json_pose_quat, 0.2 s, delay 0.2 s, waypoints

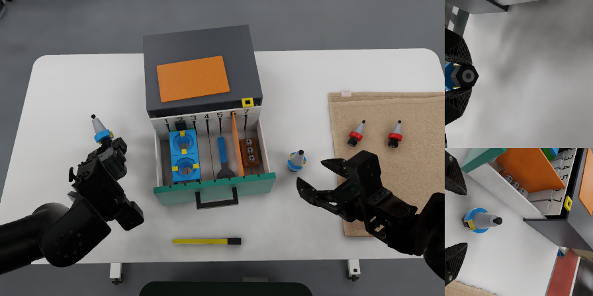R 443 -201 75, 64 42 -64, 55 -84 0, 67. L 521 287 52, 70 23 -68, -45 88 -16, 29. Camera 174 -3 850, 39 1 -92, 0 -100 -1
{"right": {"position": [0.443, -0.201, 0.075], "rotation": [0.120, -0.868, -0.261, -0.406], "gripper": 0.067}, "left": {"position": [0.521, 0.287, 0.052], "rotation": [0.401, -0.245, 0.882, 0.019], "gripper": 0.029}}

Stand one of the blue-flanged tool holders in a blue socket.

{"right": {"rotation": [0.120, -0.868, -0.260, -0.405], "gripper": 0.066}, "left": {"position": [0.517, 0.286, 0.072], "rotation": [0.394, -0.304, 0.859, -0.121], "gripper": 0.000}}
